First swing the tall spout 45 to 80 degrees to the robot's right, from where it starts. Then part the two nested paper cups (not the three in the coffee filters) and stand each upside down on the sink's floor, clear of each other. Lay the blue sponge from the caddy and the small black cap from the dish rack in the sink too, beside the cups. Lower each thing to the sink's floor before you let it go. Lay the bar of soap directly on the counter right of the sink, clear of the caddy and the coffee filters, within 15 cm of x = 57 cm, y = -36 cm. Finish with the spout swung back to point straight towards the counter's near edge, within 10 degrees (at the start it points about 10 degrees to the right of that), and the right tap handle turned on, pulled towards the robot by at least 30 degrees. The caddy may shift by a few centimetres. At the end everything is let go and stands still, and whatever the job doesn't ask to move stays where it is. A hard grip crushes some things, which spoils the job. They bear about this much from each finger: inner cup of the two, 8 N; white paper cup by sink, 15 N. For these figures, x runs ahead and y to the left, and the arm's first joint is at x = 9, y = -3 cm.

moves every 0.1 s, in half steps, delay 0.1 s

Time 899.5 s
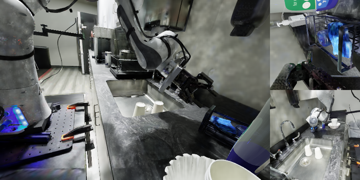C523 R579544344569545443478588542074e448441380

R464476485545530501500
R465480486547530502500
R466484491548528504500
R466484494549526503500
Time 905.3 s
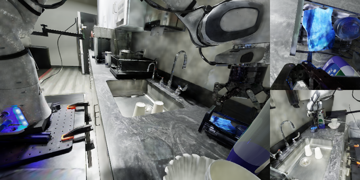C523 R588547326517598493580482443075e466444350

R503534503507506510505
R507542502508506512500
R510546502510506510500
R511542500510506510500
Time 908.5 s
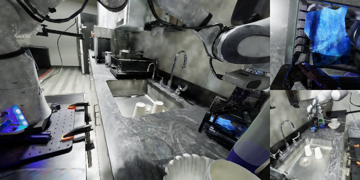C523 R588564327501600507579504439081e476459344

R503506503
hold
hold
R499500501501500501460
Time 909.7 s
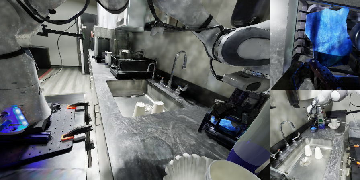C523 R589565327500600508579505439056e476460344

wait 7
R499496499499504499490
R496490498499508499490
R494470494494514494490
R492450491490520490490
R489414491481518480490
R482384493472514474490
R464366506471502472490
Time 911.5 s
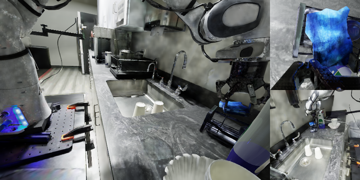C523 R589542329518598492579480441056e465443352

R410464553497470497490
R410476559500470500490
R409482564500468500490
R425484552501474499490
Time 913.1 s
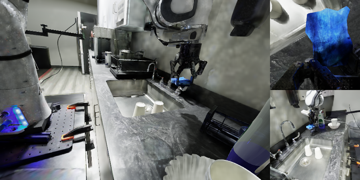C523 R557536367513599504599487489056e440423352

R432492554501474499490
R431498555499472499490
R425504563499468499490
R438502548499474499490
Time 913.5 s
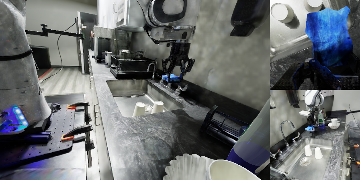C523 R549536376511599507599489502056e436421351

R438506551497472497490
R438510551497470497490
R432516559497466497490
R444512545499472496490
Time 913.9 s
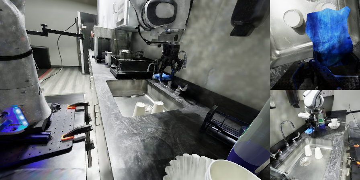C523 R542538386508599507598491516056e434420352

R442514547496472496490
R441514548496470496490
R436518558496466496490
R447512545499472496490
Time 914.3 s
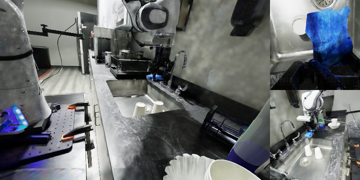C523 R535542395506600507595493530056e433420354

R445514547497472494490
R445516547496470496490
R441520557496466496490
R451516544496472496490
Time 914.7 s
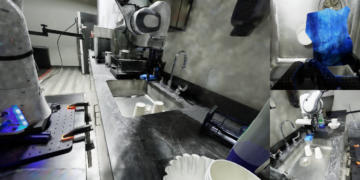C523 R527545404504600506590494543056e432420356

R452520548496472496490
R452524548496470496490
R448528558496466496490
R457524544496472496490
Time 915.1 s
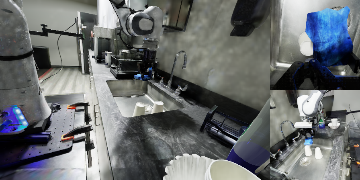C523 R520548413502600505583495556056e431420358

R456524547496472496490
R456526550496468496490
R451528558496466496490
R462522547496472496490
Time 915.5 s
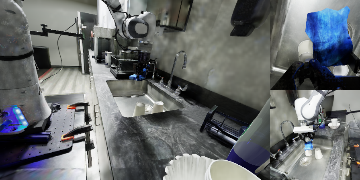C523 R512552421500600504574497567056e431421362

R462524550496472496490
R463526554496468496490
R460528563496464496490
R472522549497472494490
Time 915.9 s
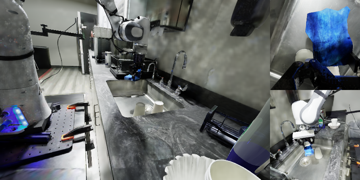C523 R505556430498600503563499578056e431423366

R473534547497470494490
R474544545497464494490
R476546542497464494490
R479562536499460496490
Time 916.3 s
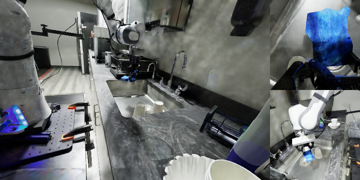C523 R498562438497600501548500587056e432426371

R485576531499458496490
R492570521499462496490
R497578517500460497490
R500584517500458497490
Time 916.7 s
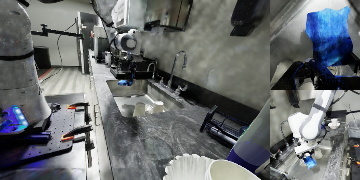C523 R495571442496600500533501594055e435430376

R503574514501462499490
R503580514501460499490
R501584516503458497490
R503574514503462497490
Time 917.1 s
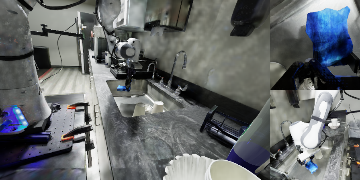C523 R493583444495600500514501599055e440437381

R500580514503464497490
R501582516503464497490
R503578514502466496490
R504572513502472496490
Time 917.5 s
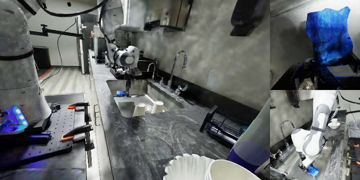C523 R492595445493600499497500600055e445444385

R505562509502480496490
R505550509502486496490
R507538507502488496490
R508530506502490496490
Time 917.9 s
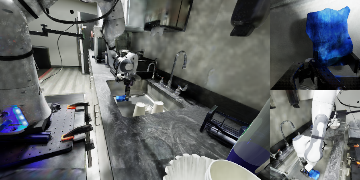C523 R491605446493600499488501599055e449451389

R507522504502490496490
R507518504502492496490
R507516502503494494490
R507516502503496494490
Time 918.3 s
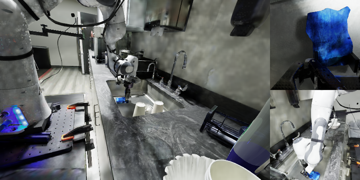C523 R491609447493600498485501599055e450455390

R506518500502496496490
R506512500502496496490
R506508500502496496490
R503506500502496496490
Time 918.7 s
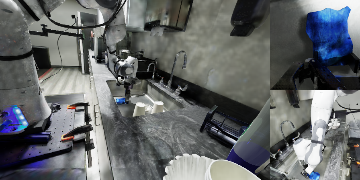C523 R492611447493600499485500599055e451456390

R503506500502496496490
R503504500502496496490
R504504499
R503504497
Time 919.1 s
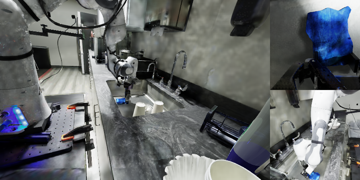C523 R492611447493600499484500599055e451456391

R503502497
hold
hold
R499498496
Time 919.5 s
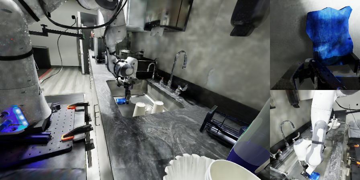C523 R492612448494600499483500599055e451457391

R499498496
R499498496
R499498496
R497498497
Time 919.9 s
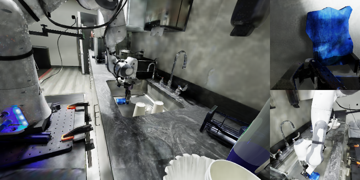C523 R492612447495600500483500599055e452457390

R497498497
R497498497
R497498497
R497498497
R497498497
R497498497
R497498497
R497498497
R497498497
R497498497
R497498497
R499502499
R499504499
R500504500
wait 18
R500502503500500500524
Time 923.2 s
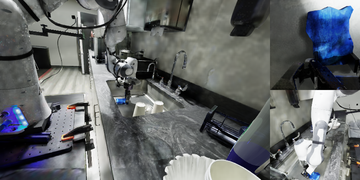C523 R492612447495600499484500599055e452457390

R501500501500500500524
R501498501500500500524
R503496503500500500517
R506480506501500499509
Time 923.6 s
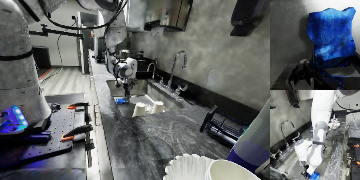C523 R492613446494600499484500599074e452457391

R507464507
R506434506502494496500
R504404504502488496500
R500370503502476493500
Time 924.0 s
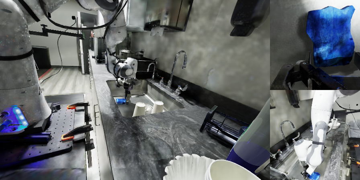C523 R493612447495600499483500598079e451456390

R492346497502466493500
R482338495503454494477
R475340494502448496477
R469350496501444499479
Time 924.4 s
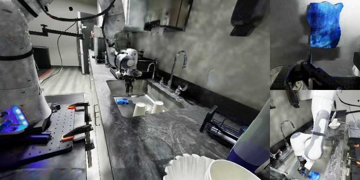C523 R494595450500600500468500595072e447446386

R469362496500442500489
R472368499500440503500
R475374499500440503500
R476374501500440503500
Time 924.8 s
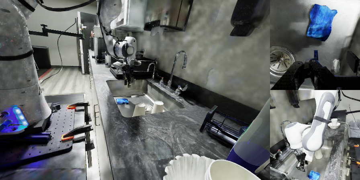C523 R491578453501600500444501583055e442436379

R477376502501440501500
R479376504500440500500
R480376505500440500500
R481374507500440500500
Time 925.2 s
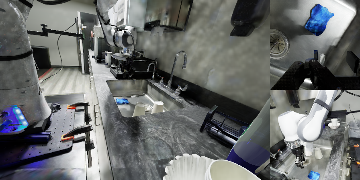C523 R488563456500600500424500565055e438430373

R481374509501438501500
R483376511501438501500
R481376512501440501500
R480380517503440503500
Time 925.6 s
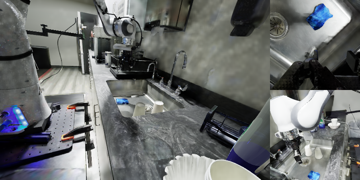C523 R487548459501600499409502540055e433425369

R477384522501440504500
R476402542501440507500
R477418560500440508500
R480446580500446511500
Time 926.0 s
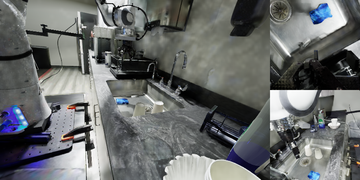C523 R485533463502600498401502514055e430423367

R484470596498450513500
R488488600497456514500
R492498604497456514500
R495500607495458513500
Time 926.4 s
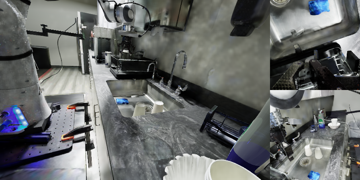C523 R481529474498600495400498492055e433427373

R498498605497460511500
R500492583498468510500
R501490574500472508500
R501486562501474507500
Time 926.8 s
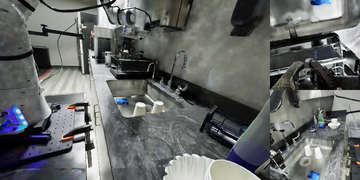C523 R480531486495600492403493477055e439437383

R500484558501474507500
R499482554500476506500
R498482547501480504500
R498484541501482504500
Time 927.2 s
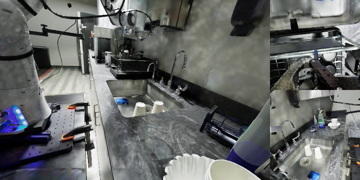C523 R480532493494599489405491469055e441444389

R499484531503486506500
R501482527503486506500
R501482527504484504500
R499480528504484504500
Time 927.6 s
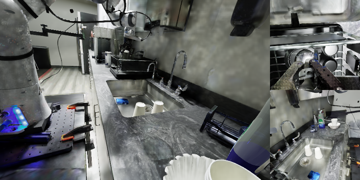C523 R480532496493599489406489466055e441449393

R497480525503484503500
R495480521503486503500
R497482517503488503500
R498482513503490503500
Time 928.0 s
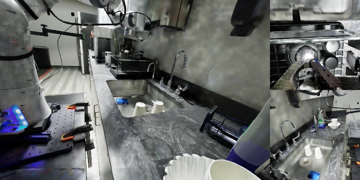C523 R480532498493599488408489464055e441452395

R500480508503490503500
R500480508504490504500
R498480507504490504500
R497482506503492503500
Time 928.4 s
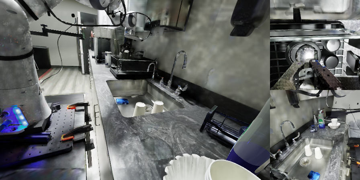C523 R480532499493599488408489462055e441453396

R496488504
R496494501
hold
hold
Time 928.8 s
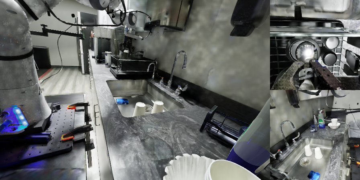C523 R480529500493599489409489459055e441453396

hold
hold
hold
hold
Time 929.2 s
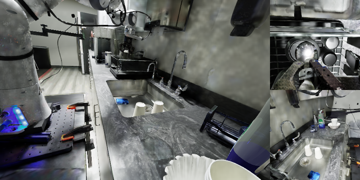C523 R480530500492599489410488459055e441454396

hold
R496520496498502504500
R492542494496502504500
R486564488493502507500
R485576487491502508500
R485574487490502507500
R486562488491502505500
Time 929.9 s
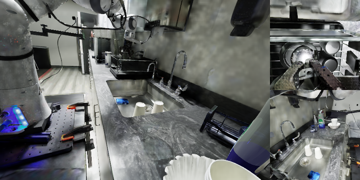C523 R478540498488598484410483460055e442457398

R490548490494502503500
R493534493496504501500
R494526494496504501500
R496520496
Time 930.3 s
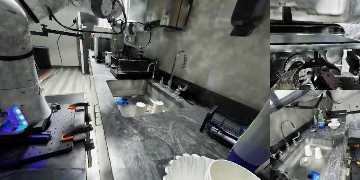C523 R477546497486597482411480460055e443460399

R496520496
R496520496497504500500
R496520496
R496520496
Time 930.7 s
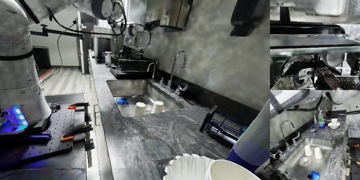C523 R476549496485597480411478460055e443461399

R497514497
R499510499
R499506499
R499504499
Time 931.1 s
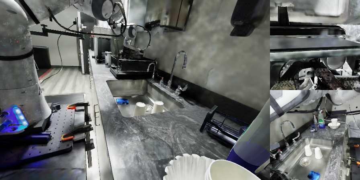C523 R476550496485597480411478461055e444462399

R499504499
R499504499
hold
hold
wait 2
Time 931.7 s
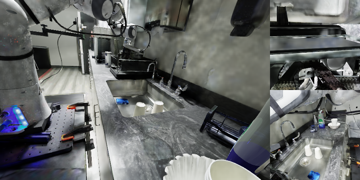C523 R476551496485597480410478462055e444462399

R500494500
R500494500
R500496500
hold
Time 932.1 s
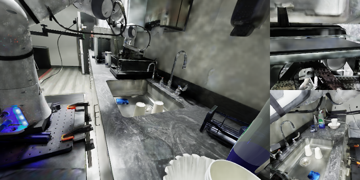C523 R476551495485597480410479462055e444461399

hold
hold
R499502501499500501460
R499502501499500501460
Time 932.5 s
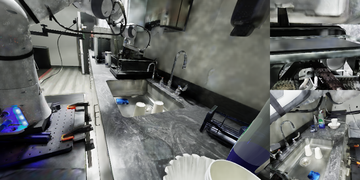C523 R476551495486597480410479462054e443460399

R499502501499500501460
R501500501499500501460
R501500501499500501460
R501500501499500501460
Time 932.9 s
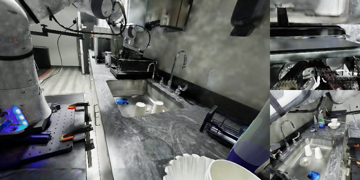C523 R476551495486597480410479462044e443461399

hold
hold
hold
hold
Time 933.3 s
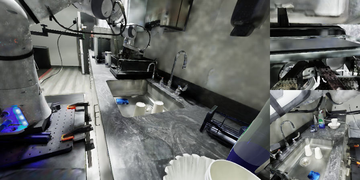C523 R476550495485597480410479462044e443461399

hold
hold
hold
hold
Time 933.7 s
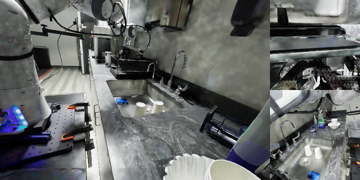C523 R476551496485597479410478463044e443462400

hold
R500494500503498500490
R501484501
R505460509507498496490
R510438513509498495490
R511404514516496490490
R511380514520496486490
